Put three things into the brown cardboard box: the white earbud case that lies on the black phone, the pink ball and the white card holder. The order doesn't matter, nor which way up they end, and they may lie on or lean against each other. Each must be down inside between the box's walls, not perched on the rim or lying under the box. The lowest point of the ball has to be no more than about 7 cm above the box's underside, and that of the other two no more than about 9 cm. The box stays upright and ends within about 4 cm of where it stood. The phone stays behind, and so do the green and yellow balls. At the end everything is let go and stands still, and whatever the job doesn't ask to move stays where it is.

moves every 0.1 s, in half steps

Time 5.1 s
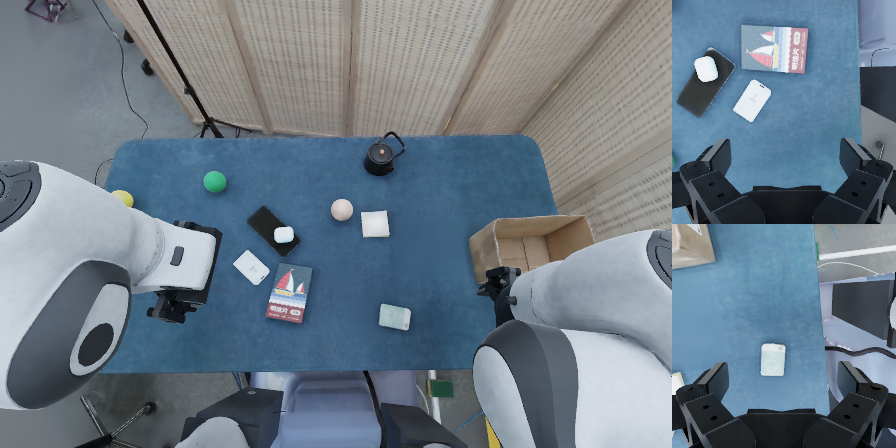C569 R562638257499600496488496401085e551548143 L440630274502600504489504401085e426550153

R474508508500484500490 L488500498
R449516518500468500490 L477500494
R425524526500452500493 L467500492
R411532529500446500500 L455500488
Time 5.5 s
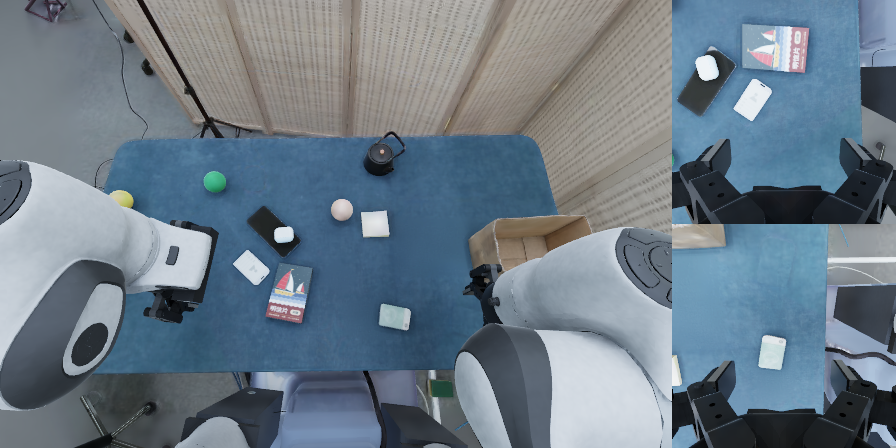C569 R555639259500600497503497400075e553548144 L439630274503600504490505401085e426550153

R406538530497444501500 L450502484
R408540530497444501500 L447504481
R408538530497442503500 L449506477
R409536533497442503500 L450508473
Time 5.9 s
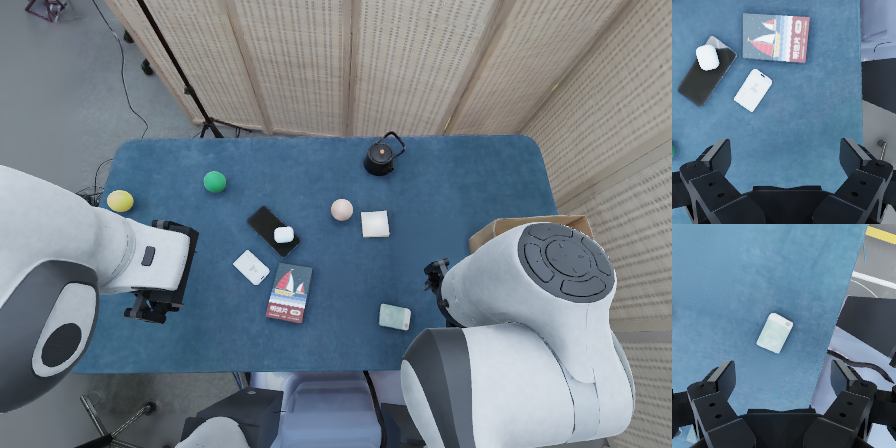C569 R544643262502600498527498404075e555546149 L434629274503600505490505401085e426550152

R409534535497442503500 L450508473495502502500
R406534536497444503500 L453508472495502502500
R406534536495444502500 L452508474495502502500
R404536535495444502500 L452508474
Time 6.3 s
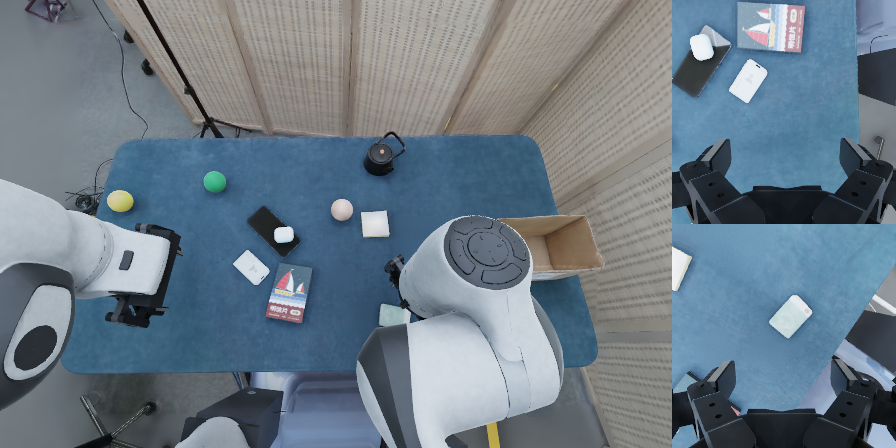C569 R530647267503600499556498417075e556543158 L427629273502600504490504401085e426551150

R405536538495442502500 L452508474
R405538538495442502500 L450508473
R405538538495442502500 L453508472
R406538536495442502500 L453508472
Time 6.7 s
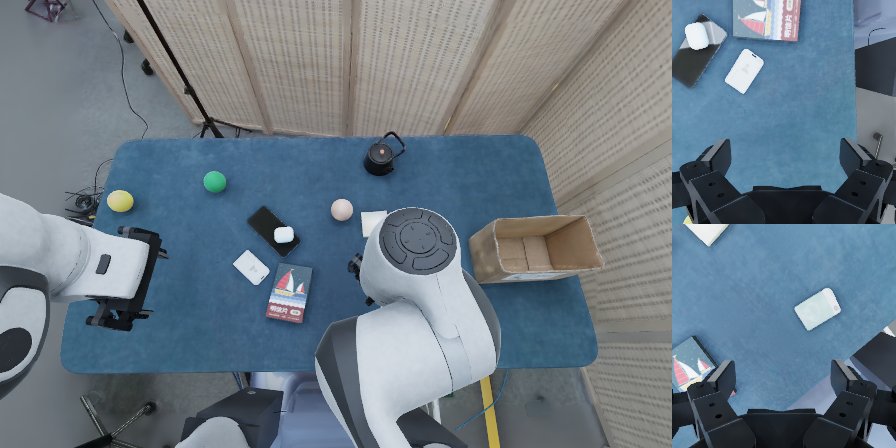C569 R517651271503600500577498436075e554541168 L421629271502600504490504401085e426552149

R406538536495442502500 L453510472
R405538538496442501500 L453510472
R405538538496444501500 L453510472495502502500
R407540539496442501500 L455508473495502502500
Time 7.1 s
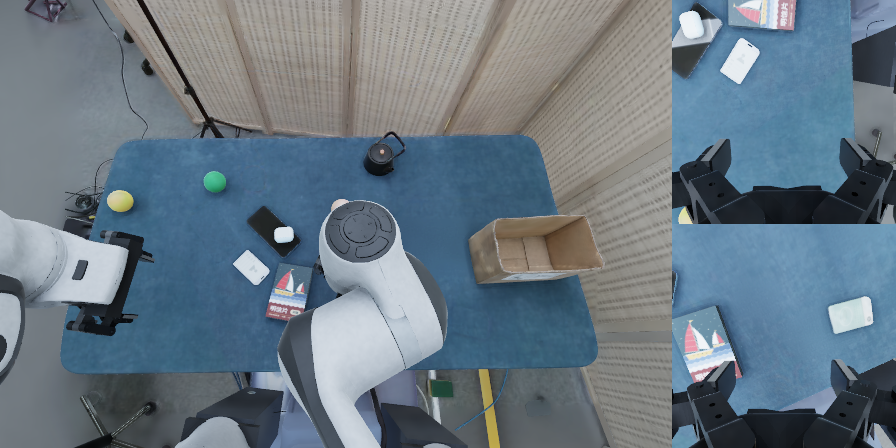C569 R504654275502600500592499460075e551541178 L415629270502600504490504401085e427552148

R409540539496442499500 L455508473495502502500
R410540542498442499500 L455506473
R410540542498442499500 L455506473
R408542541498442499500 L454506475
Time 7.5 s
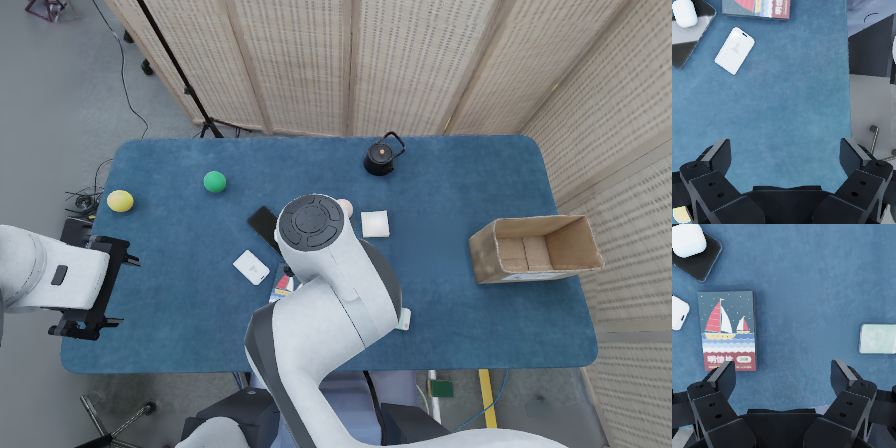C569 R491658279501600500599499487075e546542188 L410629268502600503490503401085e427553148

R408542541499440497500 L454506475
R408542541499440497500 L454504475
R408542541499440497500 L454504475
R406542542496442499500 L454504475495502502500
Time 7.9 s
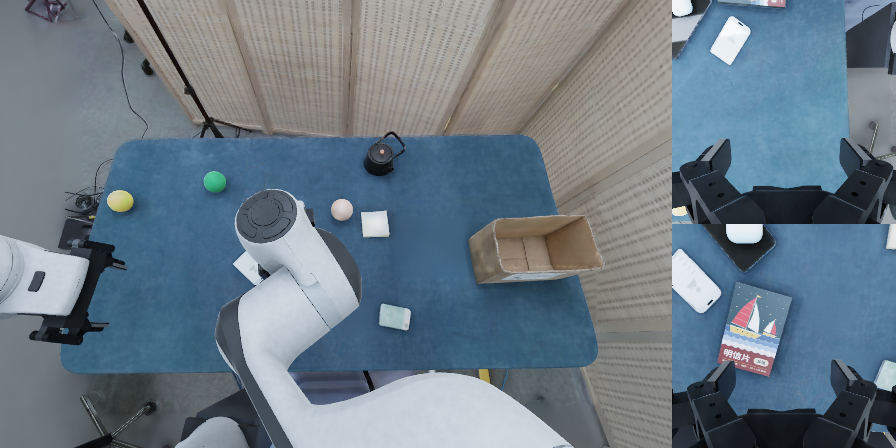C569 R480661283501600501599499512075e541544196 L405630267502600503490504401085e428553147

R406544542496442499500 L454502475495502502500
R406546542498442499500 L456502475495502502500
R408548541498440499500 L455500477495502502500
R408552541498440499500 L453500477495502502500
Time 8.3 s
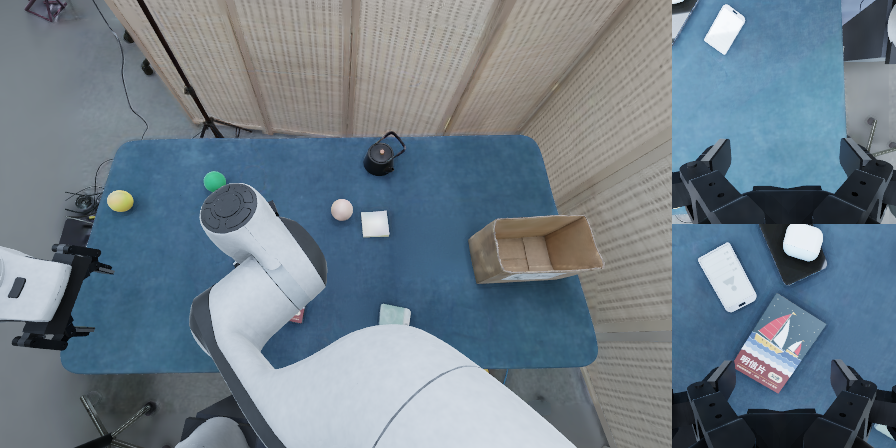C569 R465666287500600501591499542075e535549207 L399630265501600503490503401085e428553147

R409556539498440499500 L452498478496502501500
R411560540498442499500 L452500478496502501500
R414566539498444499500 L452500478494502500500
R415572539498444499500 L452500478493502502500
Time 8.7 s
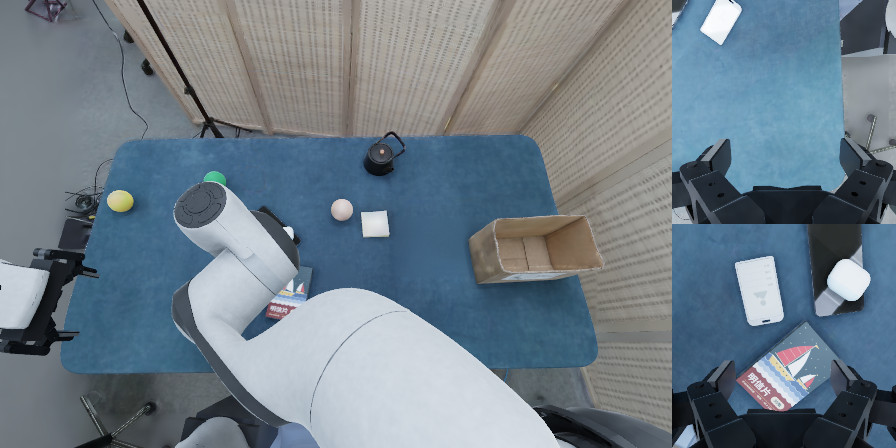C569 R454672291500600501575499566075e529555216 L393630263501600504490504401085e428553147

R421580537498460499500 L452500478493502502500
R424586534498476499500 L452502480493502502500
R443568528498488499500 L461502484493502502500
R453570523498492499500 L463504484493502502500
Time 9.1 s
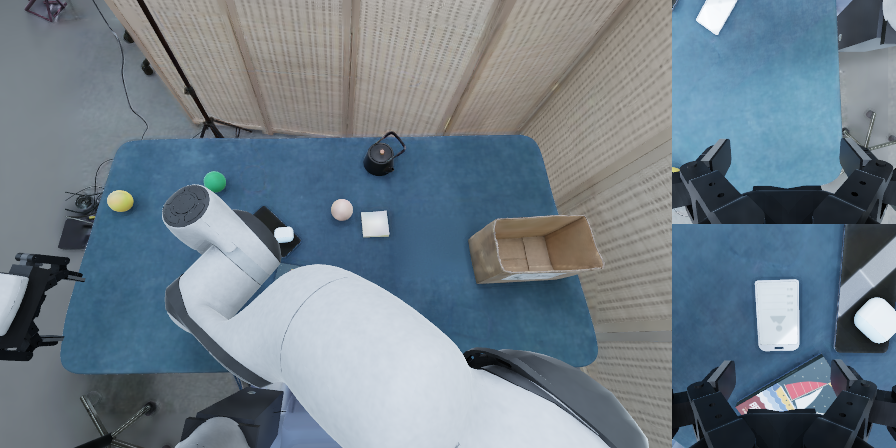C569 R445682294500600500567500574075e524563224 L388630262500600504490504401085e428553147

R464566523 L465504485491502501500
R468564523 L465504485491502501500
R476552519 L471504487491502501500
R481548517 L472504488491502501500
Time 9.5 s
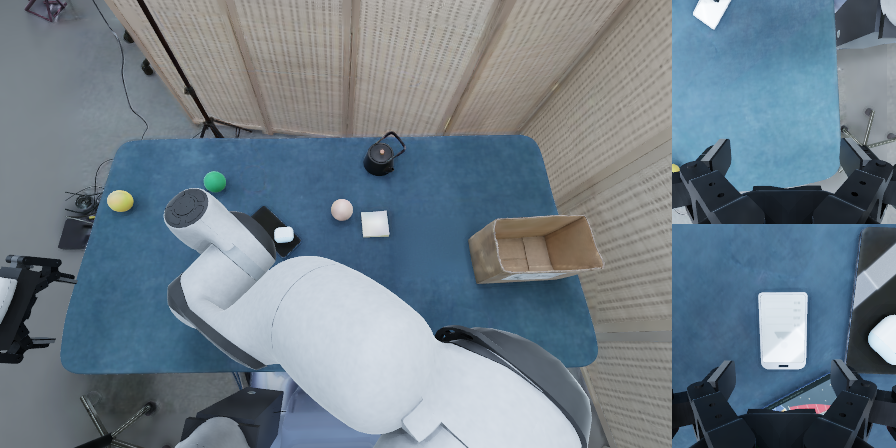C569 R442688295500600499566501575075e521568228 L385630261500600503490503401085e428553147

R486544514 L474504489493502502500
R489542513 L477504487494502500500
R490540511 L477504487494502500500
R490538509 L477504487494502500500
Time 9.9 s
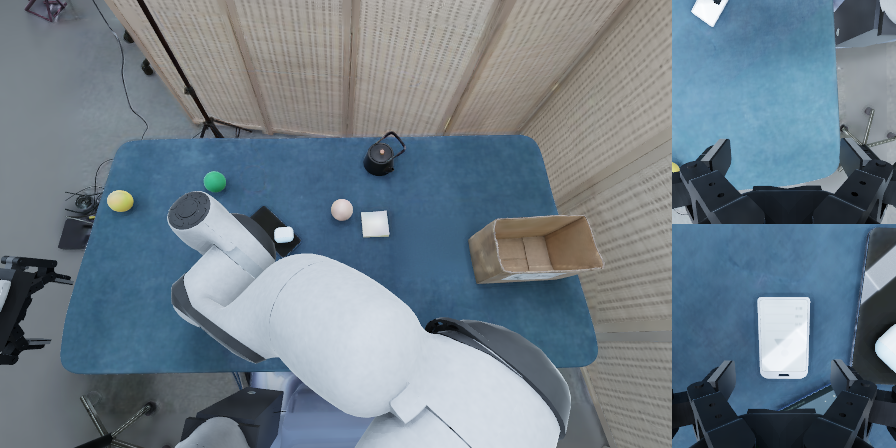C569 R441692296500600499565501576075e520571229 L384629260500600503490503401085e428553147

R490536509 L479504488493502502500
R492536510 L478506490493502502500
R492536510 L478506490491502501500
R492530510 L480506491491502501500
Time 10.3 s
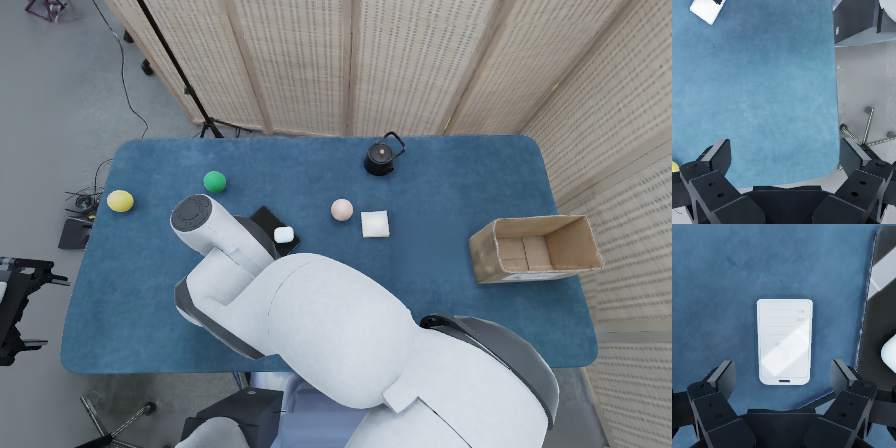C569 R440695296500600499565501576075e519572230 L383630260500600503490503401085e428553148

R493524508 L482504491493502502500
R493520508 L484504490493502502500
R495516509 L486504491494502500500
R495516509 L486504491494502500500
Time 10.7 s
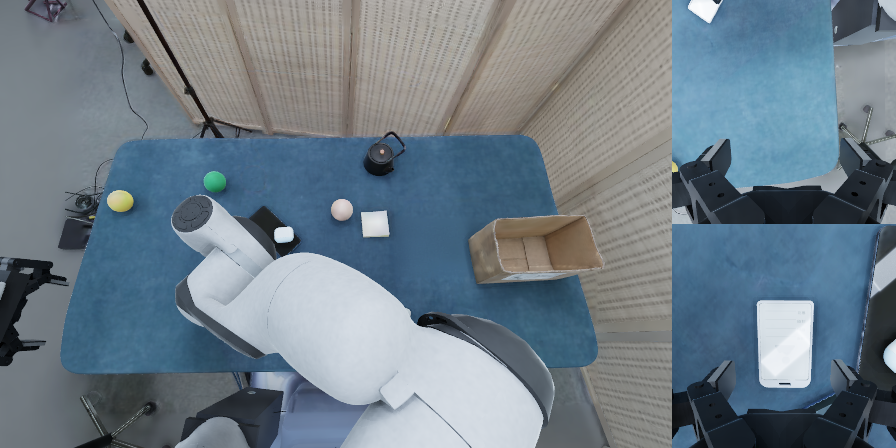C569 R440696296500600499565501576075e518573231 L382630260500600502489502401085e428552148

R495516509 L488504491494502500500
R495516507 L491502495
R496512505 L496502499
R497506503
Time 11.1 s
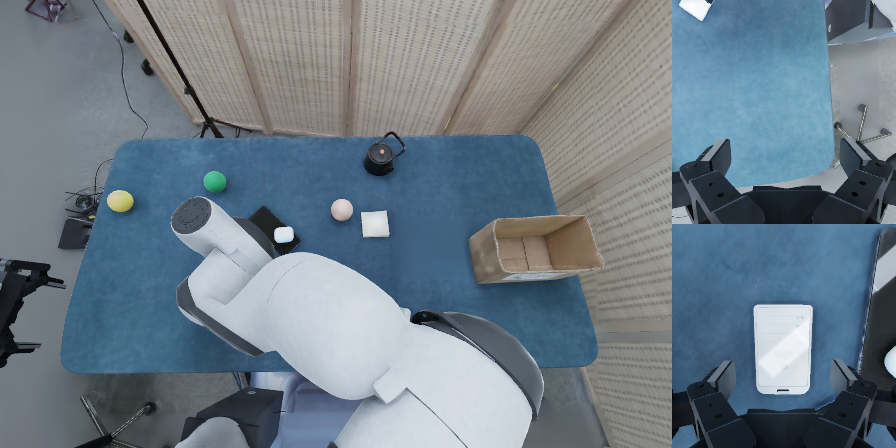C569 R440698297500600500565500576075e517574231 L380630259500600500489500401085e428552150

hold
hold
R502496501
R503496499
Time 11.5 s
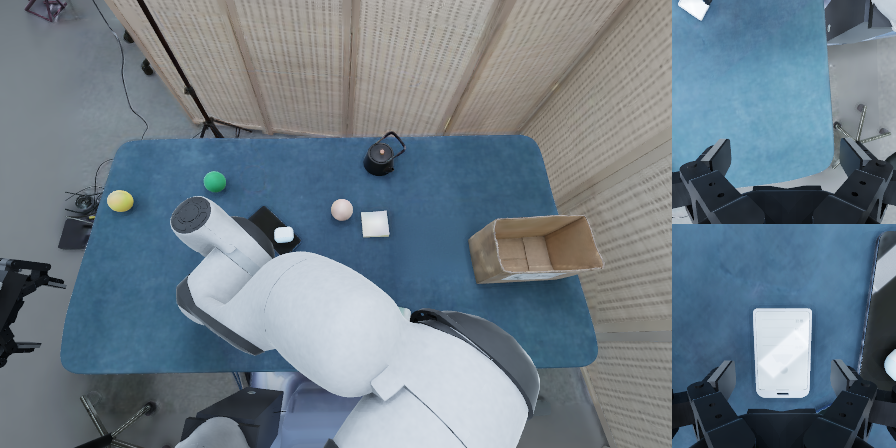C569 R439698298500600500565500576075e517575232 L380630259500600500489500401085e428551150

R503498497
R503498497
R503498497
R503498497
R503498497
R503498497
R501514496
R501528498
R501538498
R498542499
R496540501
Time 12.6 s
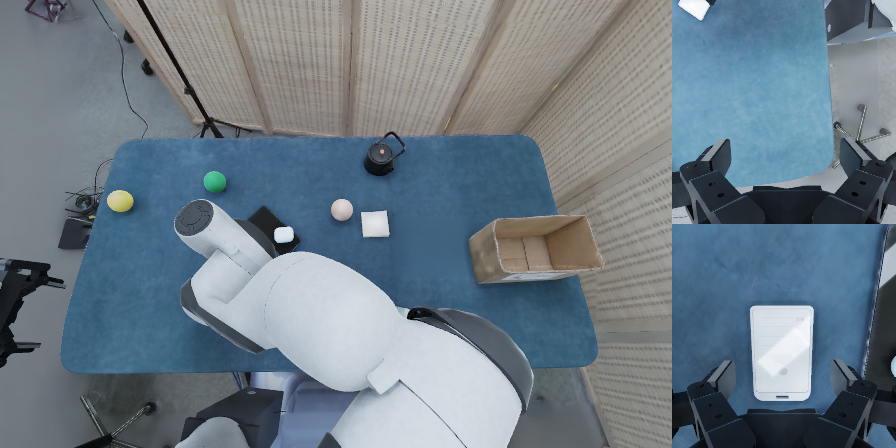C569 R440701297501600500565500576075e517576232 L380630259500600500489500401085e428551150

R493532502
R492526504
R492524505
R491524507
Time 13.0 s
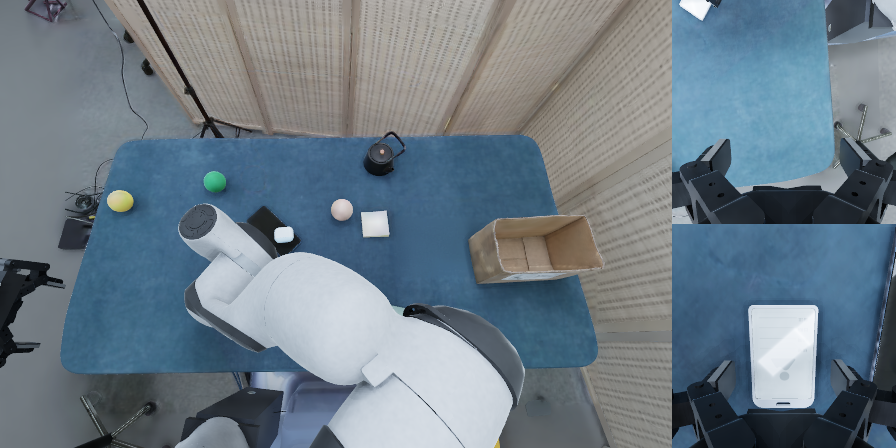C569 R440705297501600499565500576075e516578233 L380630259500600500489500401085e428552150

R491526507
R491522507
R491516507
R490512509
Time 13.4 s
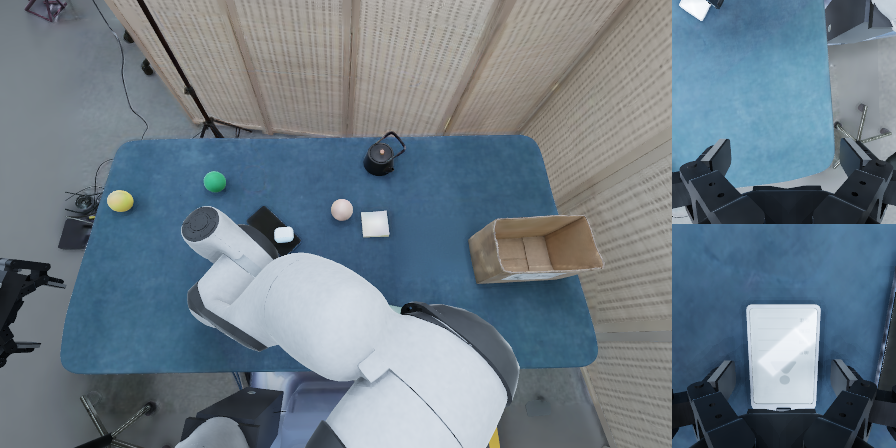C569 R440707296501600499565500576075e515579234 L380630259500600500488500401085e428552150

R490508509
R490506509
R490508509
R491508507
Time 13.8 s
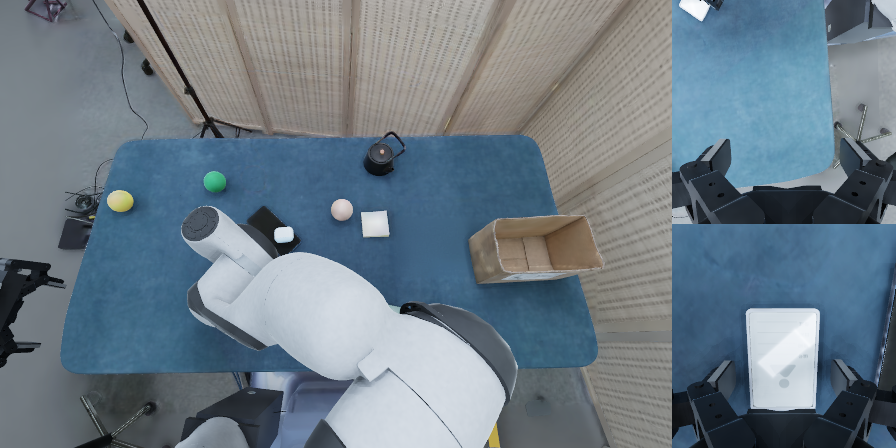C569 R439707297501600500565500576075e515579234 L380630259500600500488500401085e428552150

R494508504
R497504503499500502460
R499502502500500500460
R500498500500500500460
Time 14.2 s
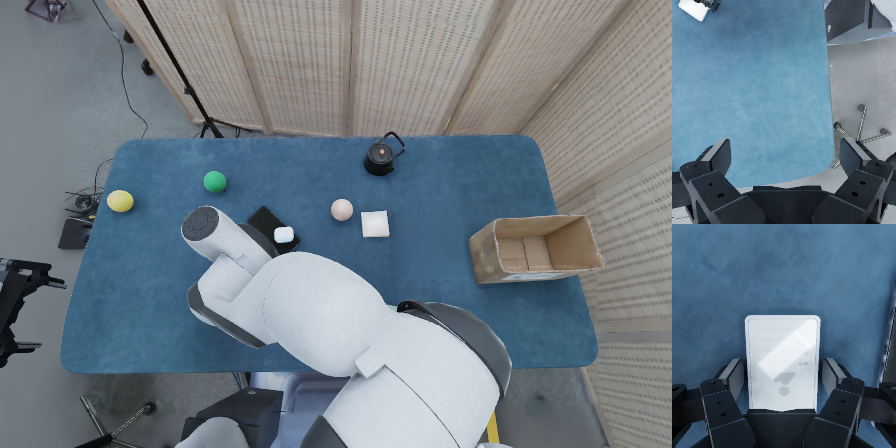C569 R439708298500600500565500576058e515581235 L381630259500600500488500401085e428552150

R501498498500500500460
R504502495498500499460
R504502495498500499460
R504502495498500499460
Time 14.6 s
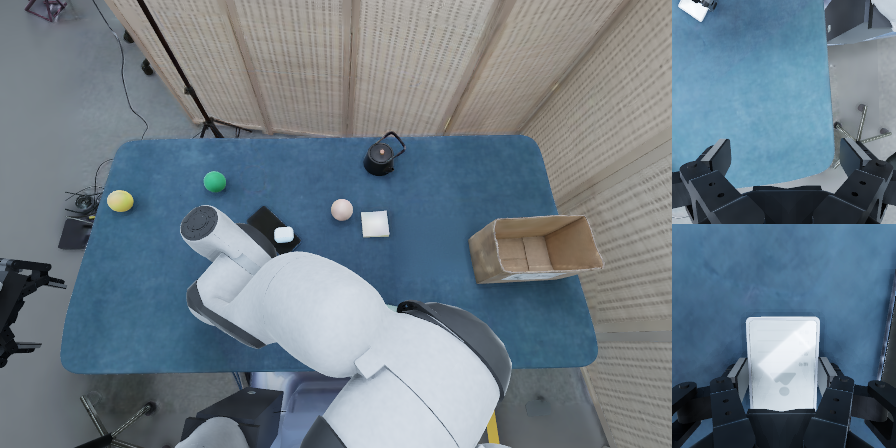C569 R438708298500600500565500576053e515580234 L381630259500600500488500401085e428552150

R504502495
R504502495
R504502495
R504502495
R504502495
R504502495
R504502495
R504502495
R504502495
R504502495
R504502495
R504502495
R504502495
R504502495
R504502495
R504502495
R504502495
R504474495498502499490
R506446496498506499490
R516400497500510500490
R520354503501516503490
R540322506505518504490
